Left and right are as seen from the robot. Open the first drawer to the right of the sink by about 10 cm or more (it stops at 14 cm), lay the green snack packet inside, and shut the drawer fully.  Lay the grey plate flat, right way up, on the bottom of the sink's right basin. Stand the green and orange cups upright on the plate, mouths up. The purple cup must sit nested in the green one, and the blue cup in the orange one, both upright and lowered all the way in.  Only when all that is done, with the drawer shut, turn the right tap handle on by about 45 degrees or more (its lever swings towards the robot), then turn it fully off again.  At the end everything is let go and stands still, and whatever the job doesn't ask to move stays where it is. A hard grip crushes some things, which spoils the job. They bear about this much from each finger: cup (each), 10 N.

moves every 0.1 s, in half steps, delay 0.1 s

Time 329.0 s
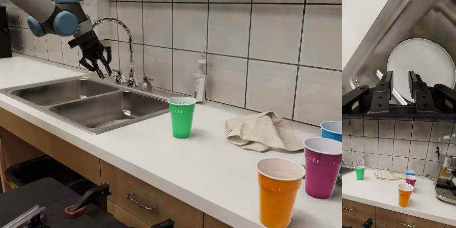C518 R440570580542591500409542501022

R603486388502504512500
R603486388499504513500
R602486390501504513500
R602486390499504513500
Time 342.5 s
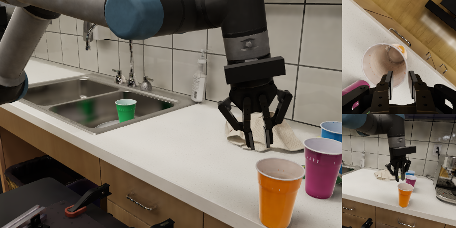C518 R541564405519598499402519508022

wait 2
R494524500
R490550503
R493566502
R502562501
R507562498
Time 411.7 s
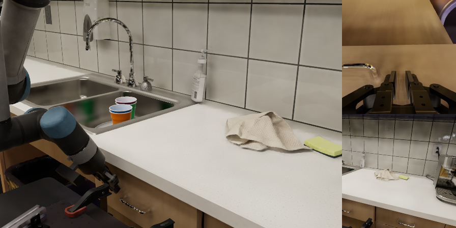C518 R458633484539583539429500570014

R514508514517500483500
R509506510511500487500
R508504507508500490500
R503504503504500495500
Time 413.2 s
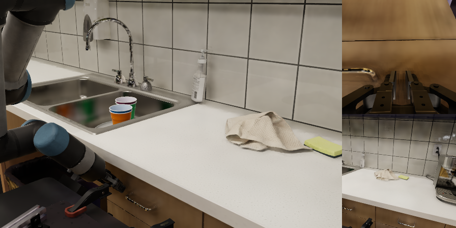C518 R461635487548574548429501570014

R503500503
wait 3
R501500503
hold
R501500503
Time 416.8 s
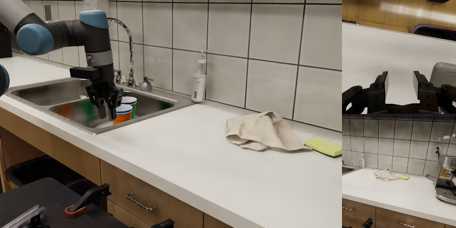C518 R451587515507600503416504554034

R525484654495476496500
R523484653495476496500
R523486653497476497500
R523486653497476497500
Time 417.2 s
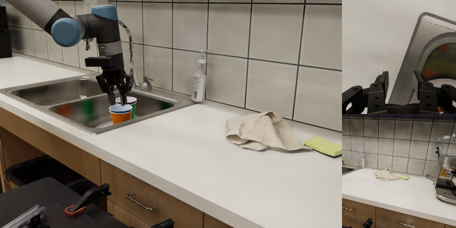C518 R455584542510600502409508541034

R523486653497476497500
R523484653495476496500
R522486655495476496500
R525486654495476496500
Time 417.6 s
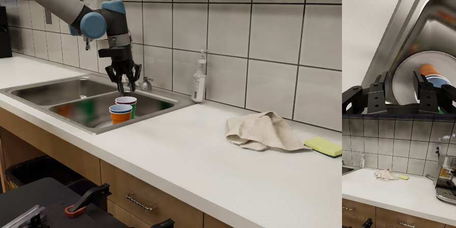C518 R459581570512599502404511527034

R522488655497476497500
R523486653497476497500
R523488653495476496500
R523488653495476496500
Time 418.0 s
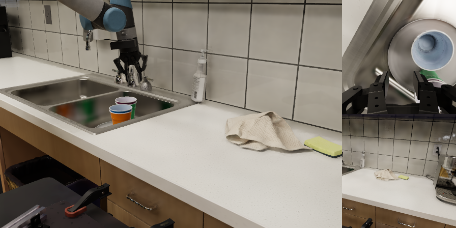C518 R463578598514599502402514512034

R522488655495476496500
R522488655497476497500
R525494654497476497500
R524500651496478499500
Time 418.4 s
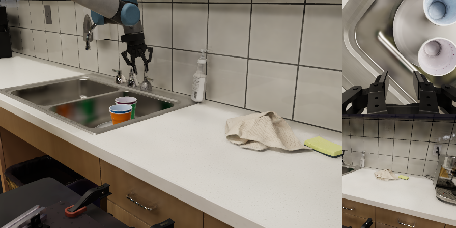C518 R468575626516599502401516497034

R525520643496484499500
R524536634496490499500
R519544598
R514536568
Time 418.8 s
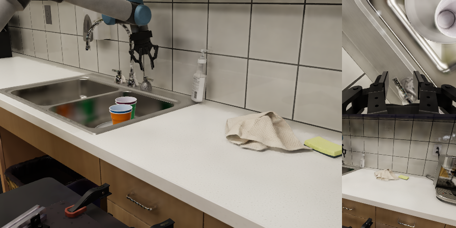C518 R472577651517598503402518487034

R506522528
R503514514
R499508502
R500506500
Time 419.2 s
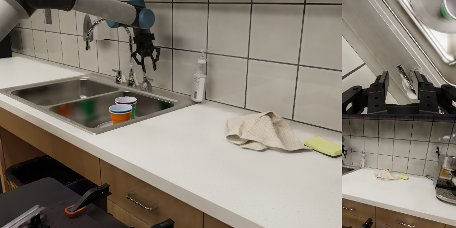C518 R474580657517598502402518487034

R500506500
R500506500
R500504500
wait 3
R503522499
R504546495
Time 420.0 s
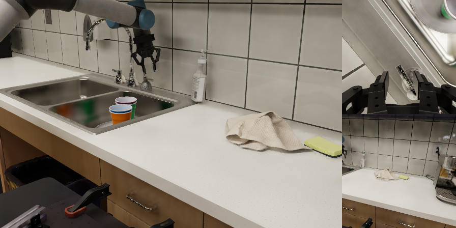C518 R474581657517598502402517487034

R509560495
R510560496
R491540494
R469524492
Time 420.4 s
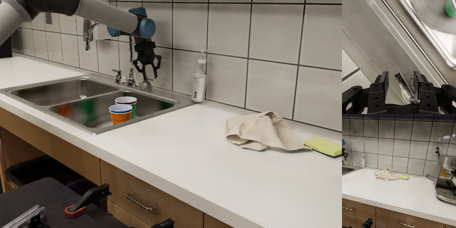C518 R475590657518598502402518487034

R451506489
R445498491
R449494493
R453492494
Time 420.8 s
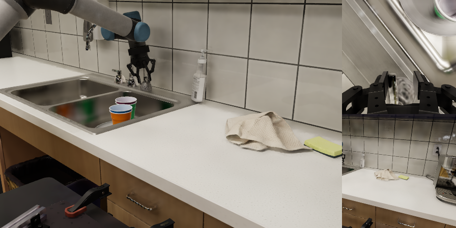C518 R467593655517599502402517487034

R473490498
R487490499
R500490500
R500490500
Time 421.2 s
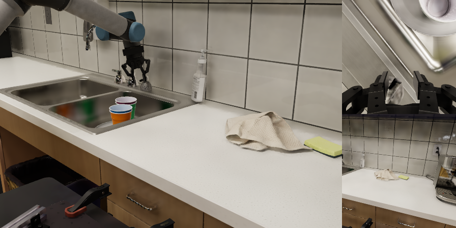C518 R462593655517599502402517487034

R500490500
R500492500
R500496500
hold
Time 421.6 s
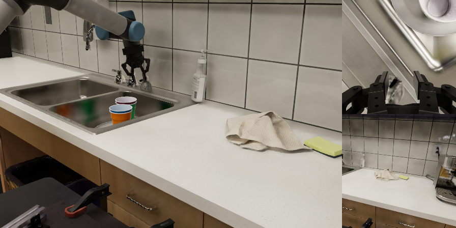C518 R462592655517598502402517487034

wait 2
R521500502
R539500505
R557500508
R557506508
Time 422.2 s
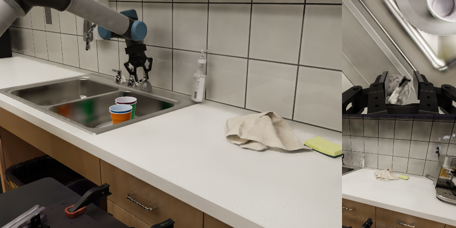C518 R466591655518598502402518487034

R553508506
R548510504
R530510501
R517510500
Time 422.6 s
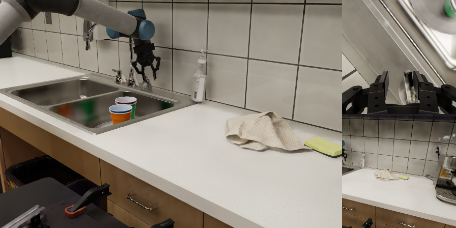C518 R475591657518598502403518487034

R505510498
R503510497
R503512497
R503512497
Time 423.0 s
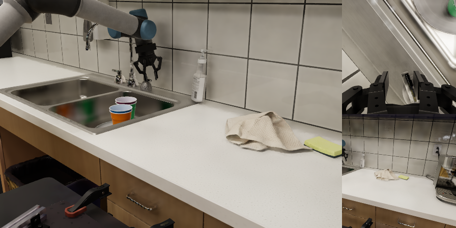C518 R476591657518598502403518487034

R503508499
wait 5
R502500501
R503500499
R504500500
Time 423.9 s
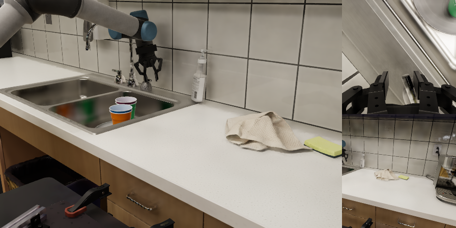C518 R476592656517598502402517487034

hold
R504500501
hold
R504500501
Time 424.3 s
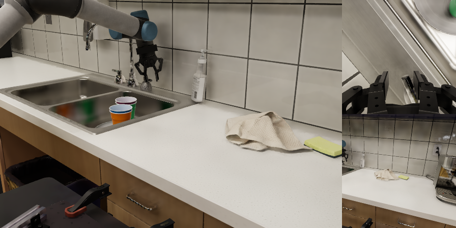C518 R477592656517598502402517487034

hold
R504500500
hold
R504500500
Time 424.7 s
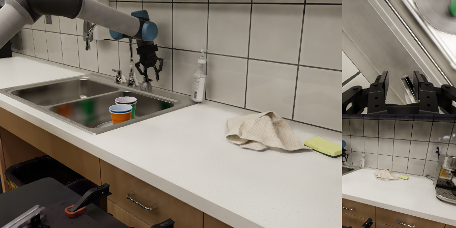C518 R477592657517598502402517487034

R504500501
R504500501
R504500501
R504498500
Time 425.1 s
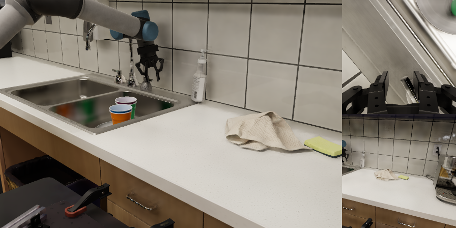C518 R478592657517598502402517487034

R504498500
R504498500
R500500500
hold
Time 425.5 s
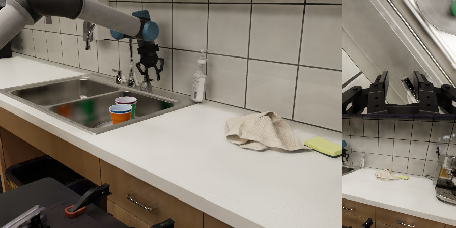C518 R478592657517599502402517487034

R498498499
hold
hold
R492484499
R482472497
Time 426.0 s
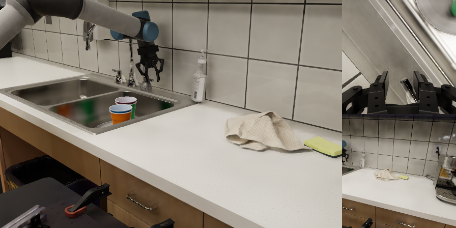C518 R478592656517599502402517487034

R475434488
R473404481
R471384448500500500540
R470388419500500500540
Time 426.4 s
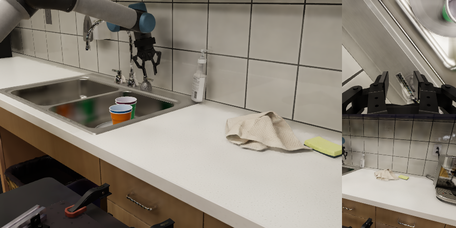C518 R474582654517599502402517487035

R470396402500500500540
R471400405501500498537
R477424428501500498525
R482444448501500498513
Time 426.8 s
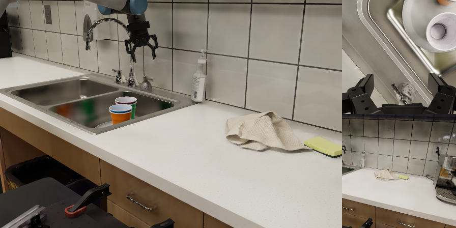C518 R469565638517599502402517487078

R493472476
R496484488
R499494497
R498494499
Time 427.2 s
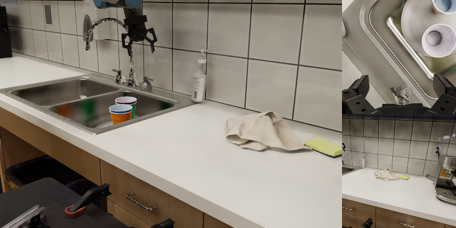C518 R468560633517598502402517487085

R498494499
R498494499
R498496499
hold
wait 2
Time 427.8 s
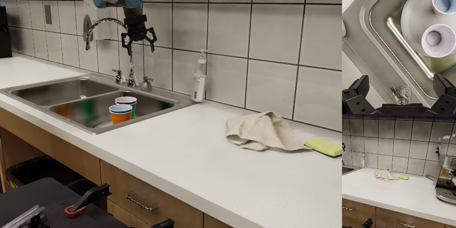C518 R468560633517598502402518487085

hold
hold
hold
hold
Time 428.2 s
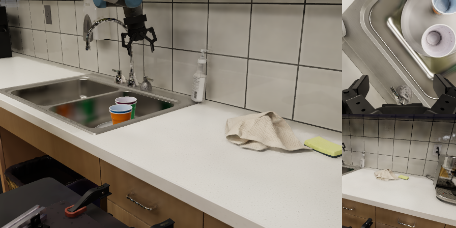C518 R468559633518598502402518487085

hold
hold
hold
hold
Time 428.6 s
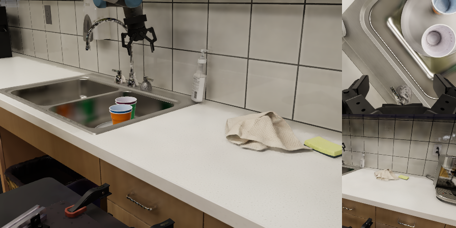C518 R468559633518598502402518487085

hold
hold
hold
hold
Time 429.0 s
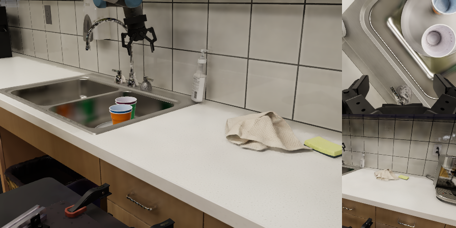C518 R468559633518598502402518487085

done
